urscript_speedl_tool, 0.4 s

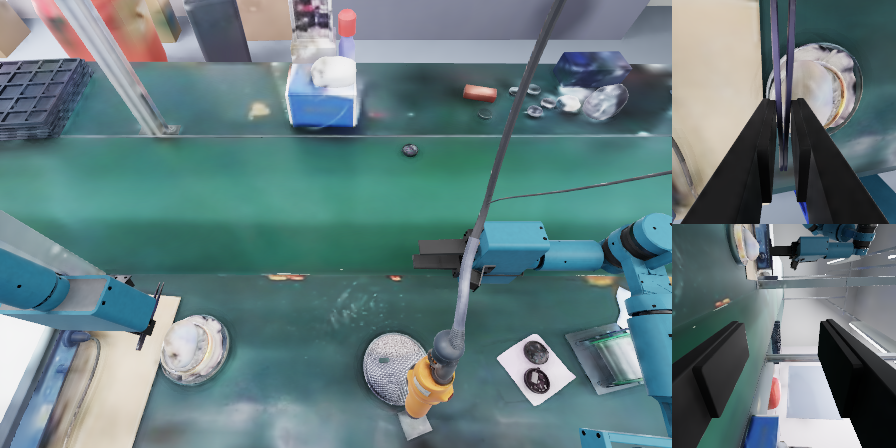R 131 471 221, -100 1 2, -1 -100 0, 42. L -315 514 121, 16 99 -1, 98 -16 -6, 8. Camera 617, -2 86 51, 100 2 0

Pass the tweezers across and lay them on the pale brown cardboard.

speedl(in_tool([0.000, 0.000, 0.000, 0.00, 0.00, 0.00]), a=5) # right
rq_move(103) # right
speedl(in_tool([-0.070, -0.149, 0.129, 0.37, 0.02, 0.01]), a=5) # left
rq_move(239) # left
